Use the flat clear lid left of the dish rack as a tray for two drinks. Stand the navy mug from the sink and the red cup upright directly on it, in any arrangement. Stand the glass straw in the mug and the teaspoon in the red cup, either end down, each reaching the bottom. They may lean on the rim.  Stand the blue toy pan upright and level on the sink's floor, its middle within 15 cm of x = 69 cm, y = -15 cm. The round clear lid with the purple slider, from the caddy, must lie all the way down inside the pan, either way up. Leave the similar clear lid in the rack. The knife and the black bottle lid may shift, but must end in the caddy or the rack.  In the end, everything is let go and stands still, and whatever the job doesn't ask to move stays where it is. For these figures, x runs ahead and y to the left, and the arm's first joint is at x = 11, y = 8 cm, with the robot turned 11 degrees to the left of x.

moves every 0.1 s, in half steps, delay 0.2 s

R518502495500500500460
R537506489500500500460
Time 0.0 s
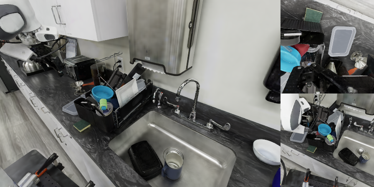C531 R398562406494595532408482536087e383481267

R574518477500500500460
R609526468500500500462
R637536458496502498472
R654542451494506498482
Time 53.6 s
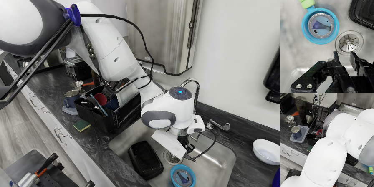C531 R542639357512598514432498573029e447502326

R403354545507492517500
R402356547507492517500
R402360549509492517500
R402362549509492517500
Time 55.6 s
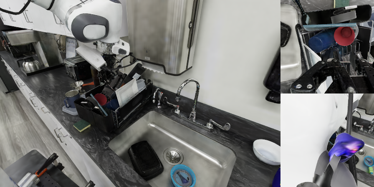C531 R455574405475593526428464559029e400476299

R445584562509498509500
R470586550510498507500
R495566540510498505500
R506546534510498503500
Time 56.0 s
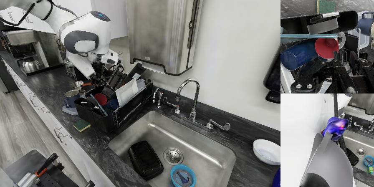C531 R439584413468591528429458557029e400476302

R510522533510498501500
R510506533508498499500
R510498531508498499500
R510496531508498499500
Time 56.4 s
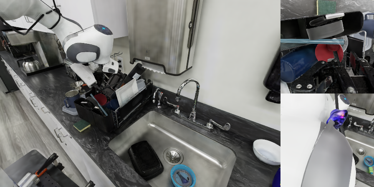C531 R438592414466590528430456557029e402477307

R510494531508498499500
R510494531508498499500
R510496529508498499500
R508498523
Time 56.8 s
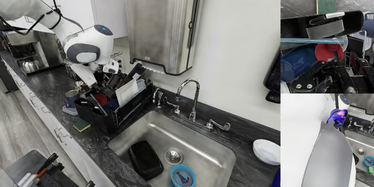C531 R438592415466589529430455556029e403477307

R507500515
R506502506
hold
hold
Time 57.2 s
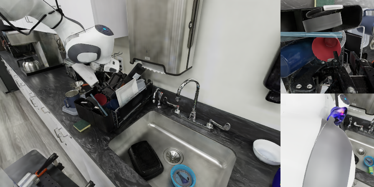C531 R439592418466589531429454554029e403477309

hold
R500498496
R498498496
R498498498
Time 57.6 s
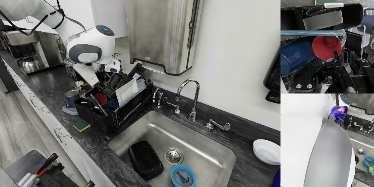C531 R440592418466589531429454554029e404477309

R496498498
R496498498
R498498498
R498498496
R498498496
R498498496
R498498496
R498498496
R498498496
R498498496
R498500496
R498502496
R498502496
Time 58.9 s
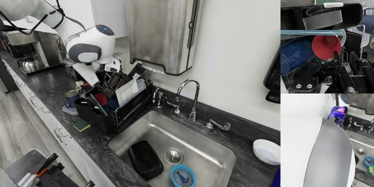C531 R440592418466589531429454554029e403477309

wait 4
R494512506
R489524509500500498500
R483540517
R482550523
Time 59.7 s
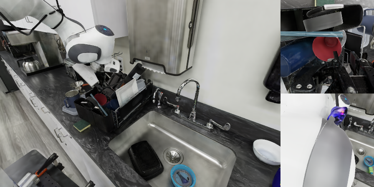C531 R439592418466589531430454554029e403477309

R484552525
R488552525
R492546526
R494538524
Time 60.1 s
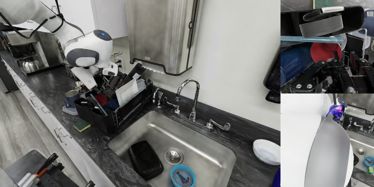C531 R436597418466589531430454554029e404478311

R494534524
R496530522
R499524520
R499524520
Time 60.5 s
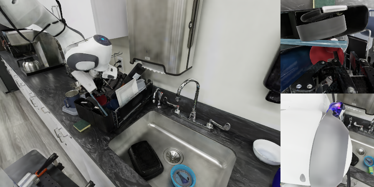C531 R435601420466589531430454555029e405478314

R496526522
R496524522
R499522520
R501518518
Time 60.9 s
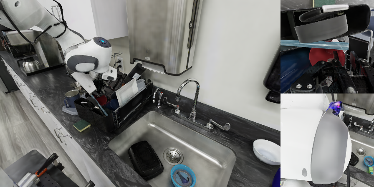C531 R434603420466589531430454555029e405479315

R503514516
R503512516
R503510516502500496470
R501510516500500496470
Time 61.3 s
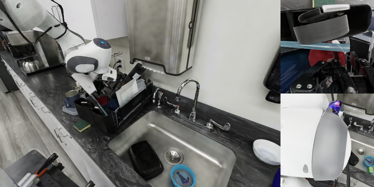C531 R434604421466589531430454554029e405479316

R501508512500500498474
R501504510500500498485
R502502504500500500493
R498502498498500502495
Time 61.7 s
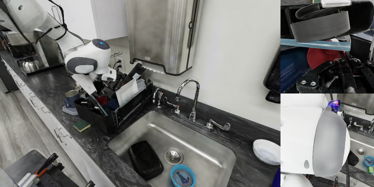C531 R434605423468589532429455554006e406479317

R498500496498500502495
R498500496498500502495
R498500496
R498500496
R498500496
R498500496
R498500496
R498500496
R496500496
R496500496
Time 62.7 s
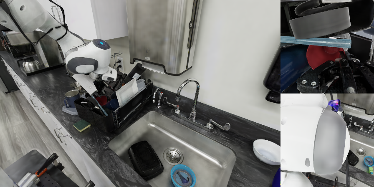C531 R434605423468589532429455554005e406480318

R496500496
R496500496
R496500496
R496500496
R496500496
R500486498
R502474498
R504458498
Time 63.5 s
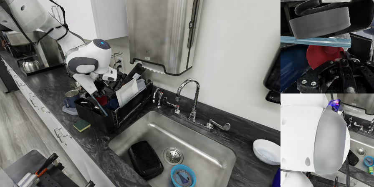C531 R434605423468589531429455554005e406480318

R508446499
R510418501
R514396501
R507366511503498492495
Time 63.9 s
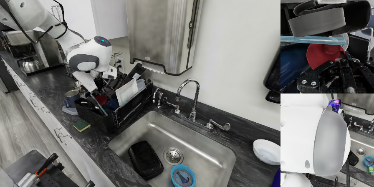C531 R434602423466590529429456555004e406479317

R501344518501494486495
R469348546498488478495
R439364570496486474495
R405400595494482472495
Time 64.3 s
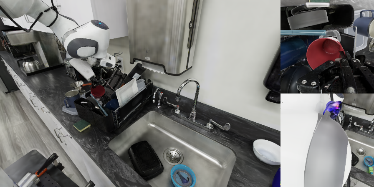C531 R434584423469592525426460554004e402477310

R388430612492480471495
R383458622492480473495
R384476630492480475495
R388492638492482477495
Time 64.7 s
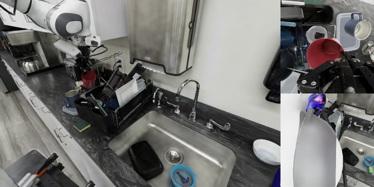C531 R419572433480596518417473549004e399477310

R388502642492482477495
R391520647492480477495
R393532649490480477495
R405560648488478477495
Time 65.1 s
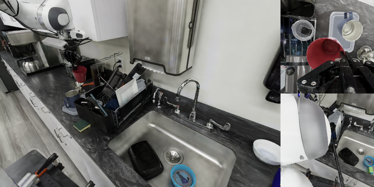C531 R402571447493599509410489542004e398481323

R415582646488478477495
R440612636488478477495
R459630625489478479495
R482638605491480481495
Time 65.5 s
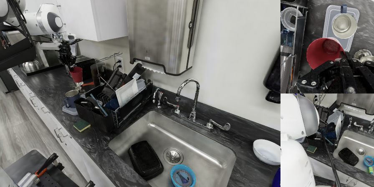C531 R388580462507600501406507533004e397492343

R498636588491482483495
R501618568497486490495
R498602554500490496495
R493584544504492500495
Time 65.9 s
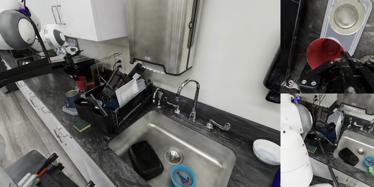C531 R386603473520598494405520524004e393509360

R489572539506492504495
R487552539510494505495
R485538537510494505495
R485526537510494505495
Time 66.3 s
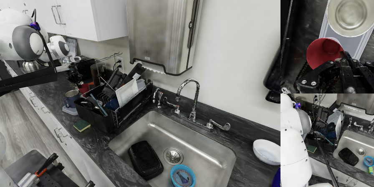C531 R388618474522597490405524522004e392518366

R483520535510494505495
R483518537512494505495
R483518535512494505495
R485512535512494505495
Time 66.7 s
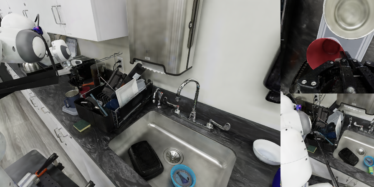C531 R388623474523597490405524521004e392520368

R486506533510496507495
R486500531510496507495
R486500531510496507495
R486500531510496507495
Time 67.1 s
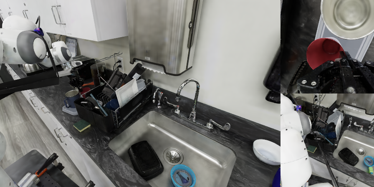C531 R388625475523597491405524521004e392521368

R486500531510496507495
R486500525508496505525
R489500517506496504525
R491500509502496504523
R494500504500498502513
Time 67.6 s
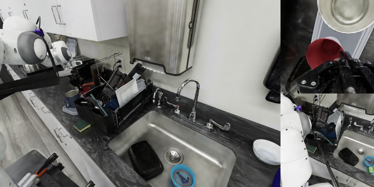C531 R387625478522597494405522521011e392522368

hold
hold
hold
R500500496
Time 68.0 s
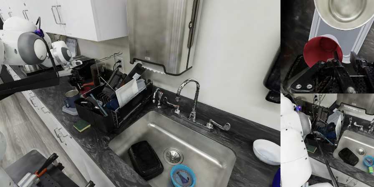C531 R386625479521598496404521521029e391523369

R502500496
R502500496
R500500496
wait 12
R496480500
R494462502
R490424499502508500484
R488390497504514500484
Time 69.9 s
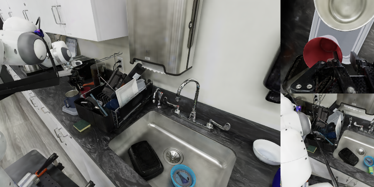C531 R386625479521598495404521520029e391522368

R506378468508530501488
R524380438510542499500
R540410415510556499500
R549436397510564497500
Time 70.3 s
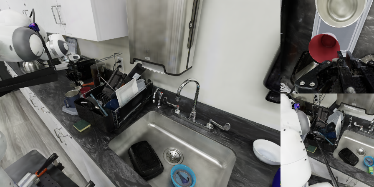C531 R384612479520598496406520528013e391517366

R552458387512568499500
R552470383516572499500
R555478378518572499500
R557478370520574497500
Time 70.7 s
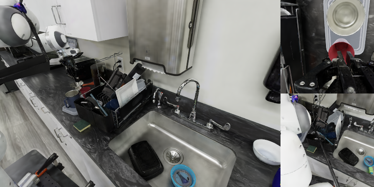C531 R391602468519598493420520556013e392504356

R560480360520574497500
R563480352522572500500
R561482352522572500500
R559484354522572500500
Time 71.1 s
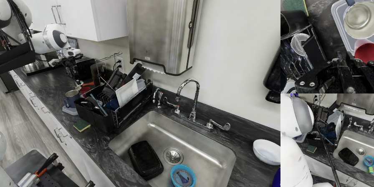C531 R400599452519598493446517582013e394492344

R552488365522572500500
R545490375524572500500
R540494389524570500500
R535496398522568498500
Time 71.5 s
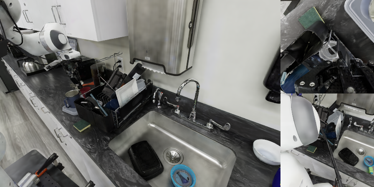C531 R409597433518598493479511597013e396483329

R535502404518552499500
R537506408516538499500
R531512430514524497500
R524516448514518497500
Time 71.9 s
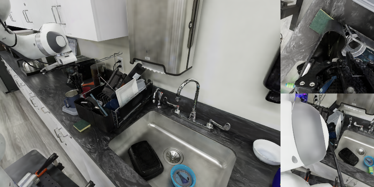C531 R415597419517598493511505599013e397479317

R512512471512512497500
R507506486510506497500
R506500496508502497500
R508498501508500495500
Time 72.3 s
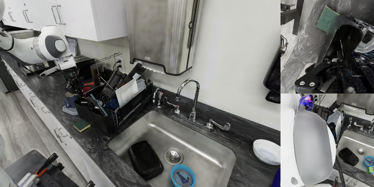C531 R417600411515599494521502598013e397477310

R508496503508500495500
R508496501508500495500
R506498498506500496500
R502498496
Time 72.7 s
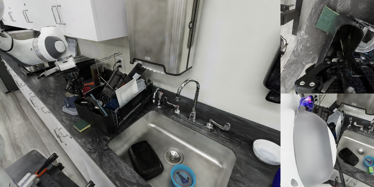C531 R418600411516599496521501598013e397477310

R500498498
hold
hold
hold
